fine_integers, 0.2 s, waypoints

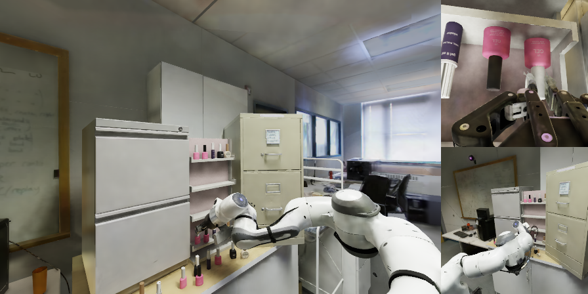R 825 -35 143, 78 11 -61, -14 99 0, 16. Camera 35 452 573, 77 -63 1, -63 -77 -1
82498,-3546,14310,-1534,22268,732,1640

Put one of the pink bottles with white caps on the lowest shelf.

82344,-3430,13435,-1519,22311,791,428
